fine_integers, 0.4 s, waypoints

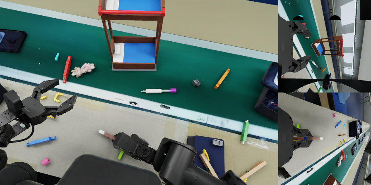R 232 85 40, 15 66 -74, 98 -20 2, 14. L 347 292 230, 86 -36 -36, -41 -91 -6, 88. Camera 126 -43 881, 38 10 -92, 25 -97 0
23174,8500,3974,-19906,-16374,-7954,1387,34687,29244,23022,23844,-5651,16538,8782

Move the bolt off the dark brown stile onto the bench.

29164,6018,4037,-24234,-11243,-9521,0,29426,20300,15532,23721,-9037,13060,3712
